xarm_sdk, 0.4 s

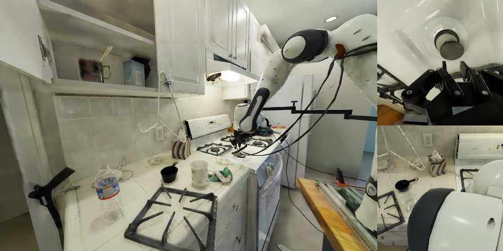R 462 -446 57, 10 -35 -93, 72 67 -17, 31. Camera 375 531 376, 45 -88 -15, -89 -45 -3
arm.set_servo_cartesian([462.2, -445.8, 56.6, -169.5, 18.7, 136.0])
arm.set_gripper_position(314)

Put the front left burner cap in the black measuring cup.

arm.set_servo_cartesian([461.3, -451.0, 39.0, -173.5, 13.6, 150.3])
arm.set_gripper_position(780)
